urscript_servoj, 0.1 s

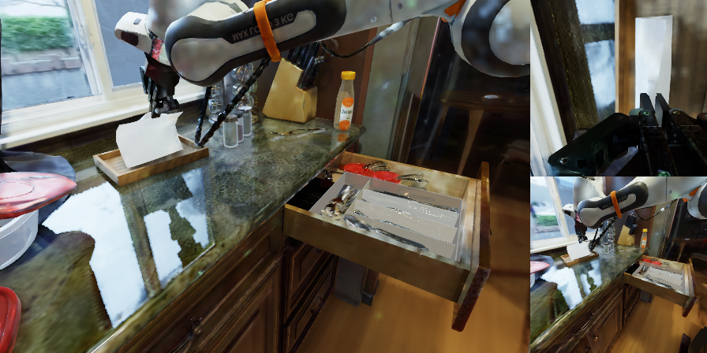R joints 24 52 -5 -51 -15 137 -59, 866 298 139, 59 -2 -81, -81 1 -59, 9. Camera 213 608 322, 61 -64 -46, -72 -69 0
servoj([0.4190, 0.9007, -0.0830, -0.8855, -0.2691, 2.3942, -1.0373])
rq_move(230)

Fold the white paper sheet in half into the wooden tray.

servoj([0.3937, 1.0397, -0.0759, -0.7377, -0.2593, 2.4207, -1.0550])
rq_move(255)
